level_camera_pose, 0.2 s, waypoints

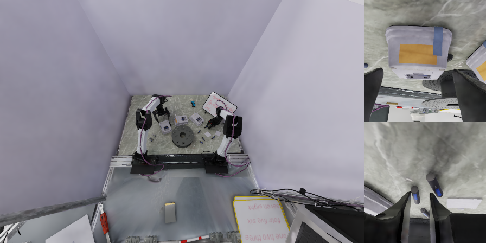R 300 952 496, -18 98 2, 44 10 -89, 24. L -156 903 534, 7 99 -16, 90 0 43, 96. Camera 972, 3 87 50, 100 -3 0
R575738374482598502544510411024 L461726384507599484590500543096

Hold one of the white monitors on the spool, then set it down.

R575740376481598504546513412024 L462730381508598480591501541096
